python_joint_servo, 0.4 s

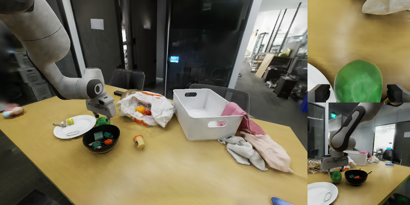R joints 17 29 2 -119 -1 147 70, 549 189 75, -2 -1 -100, -8 -100 1, 76. Camera 102 -313 477, 83 33 -45, 37 -93 0
arm.servo_j([0.303, 0.513, 0.028, -2.081, -0.021, 2.570, 1.215])
arm.gripper.move(0.076)

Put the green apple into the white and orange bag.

arm.servo_j([0.305, 0.532, 0.026, -2.094, -0.021, 2.626, 1.220])
arm.gripper.move(0.078)
